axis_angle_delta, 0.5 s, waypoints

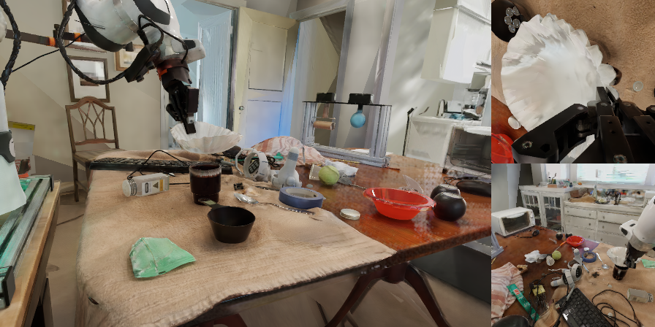R 397 21 164, 16 -40 -90, -21 88 -43, 6. Camera 199 -655 243, 46 86 -22, 89 -45 6

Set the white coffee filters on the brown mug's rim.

position: -0.1 -0.7 -2.8; rotation: 0.57 -0.82 -0.04 3.8; gripper: 0.0
